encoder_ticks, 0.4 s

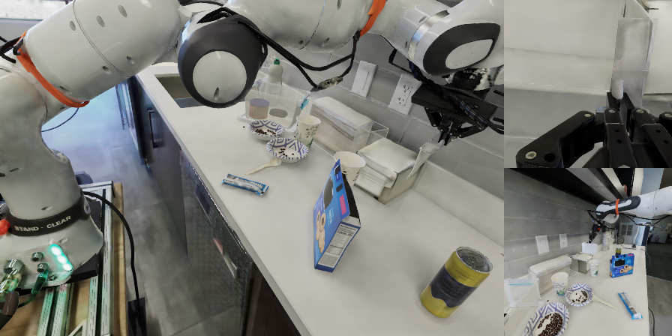R joints -16 59 9 -38 5 118 -29, 870 -151 231, 39 11 -92, -24 97 2, 9. Camera 182 -506 497, 36 75 -56, 92 -38 9
1862,2717,2152,1616,2102,3388,1723,9

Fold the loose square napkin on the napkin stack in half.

1864,2725,2153,1632,2100,3386,1727,0
